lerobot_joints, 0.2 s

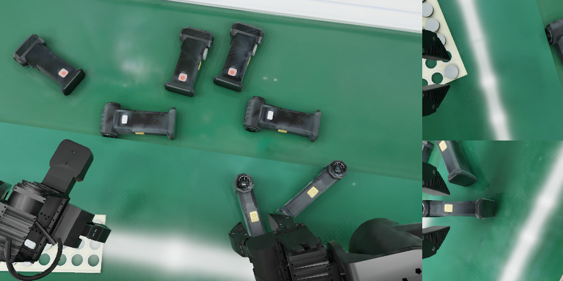R joints -77 -53 111 -151 54 -7 82, 216 -66 102, 32 15 -94, -41 91 0, 48. L joints 78 92 46 -146 131 37 64, 176 235 54, 0 0 -100, -27 -96 0, 37. Camera 157 6 810, 27 4 -96, 14 -99 0
{"right_j1.pos": -77.0, "right_j2.pos": -52.8, "right_j3.pos": 111.0, "right_j4.pos": -150.7, "right_j5.pos": 53.6, "right_j6.pos": -6.7, "right_j7.pos": 82.5, "right_grip.pos": 44, "left_j1.pos": 78.2, "left_j2.pos": 92.1, "left_j3.pos": 46.2, "left_j4.pos": -146.3, "left_j5.pos": 130.8, "left_j6.pos": 37.0, "left_j7.pos": 64.2, "left_grip.pos": 34}

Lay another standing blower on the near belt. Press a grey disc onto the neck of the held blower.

{"right_j1.pos": -75.3, "right_j2.pos": -51.3, "right_j3.pos": 112.8, "right_j4.pos": -148.5, "right_j5.pos": 56.4, "right_j6.pos": -6.8, "right_j7.pos": 82.2, "right_grip.pos": 33, "left_j1.pos": 80.0, "left_j2.pos": 94.0, "left_j3.pos": 44.8, "left_j4.pos": -144.5, "left_j5.pos": 127.6, "left_j6.pos": 35.0, "left_j7.pos": 61.8, "left_grip.pos": 34}
